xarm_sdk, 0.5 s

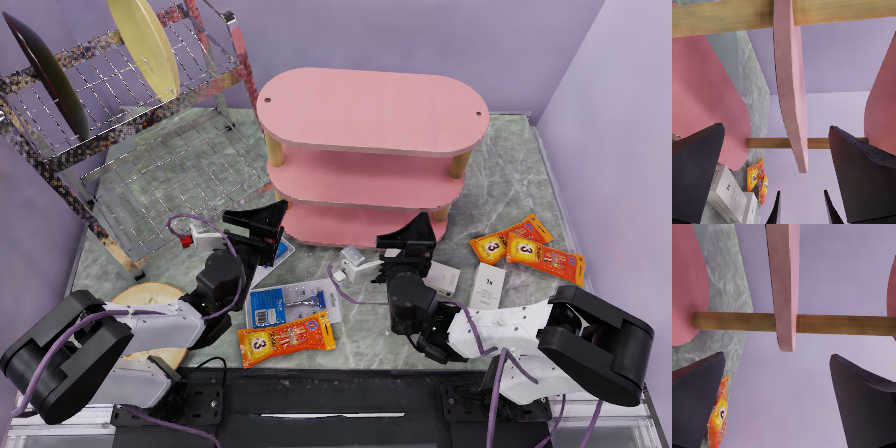R 276 -157 185, 100 0 -8, 8 -4 100, 87. L 310 105 182, 97 -21 -6, 3 -16 99, 87. Camera -176 11 958, 52 -2 -85, -2 -100 1
right.set_servo_cartesian([275.9, -157.1, 184.7, 94.5, -2.5, 90.0])
right.set_gripper_position(850)
left.set_servo_cartesian([310.0, 104.6, 181.9, 93.6, -8.9, 77.0])
left.set_gripper_position(850)

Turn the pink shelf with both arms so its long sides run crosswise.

right.set_servo_cartesian([277.1, -147.2, 189.1, 90.7, 1.3, 90.1])
left.set_servo_cartesian([310.1, 97.7, 190.7, 90.6, -0.4, 80.5])
